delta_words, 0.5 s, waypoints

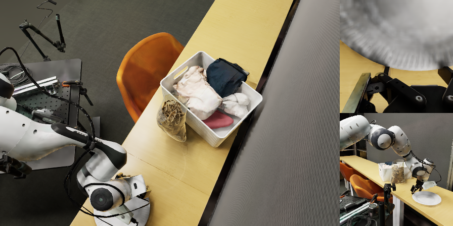R -134 1056 190, 18 93 31, -88 1 48, 88. Camera 1059, 0 89 45, 100 0 0

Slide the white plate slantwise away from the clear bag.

R left 26 up 4 near 36 ccw 1 tipleft 1
